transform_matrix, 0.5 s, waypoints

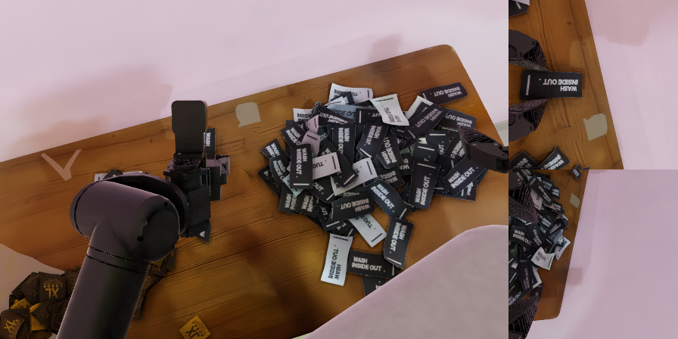R 372 -346 239, 78 20 -60, 25 -97 1, 92. L 497 47 30, 54 -17 -82, -30 -95 0, 38. Camera 154 57 890, 33 -10 -94, -29 -96 0
right matrix: 0.575 0.252 0.778 0.372 0.157 -0.968 0.198 -0.346 0.803 0.008 -0.596 0.239; gripper: 0.092
left matrix: 0.786 -0.297 0.542 0.497 -0.244 -0.955 -0.170 0.047 0.568 0.001 -0.823 0.030; gripper: 0.038

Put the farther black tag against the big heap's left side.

left matrix: 0.760 -0.393 0.518 0.444 -0.324 -0.920 -0.222 0.016 0.564 0.001 -0.826 0.027; gripper: 0.022
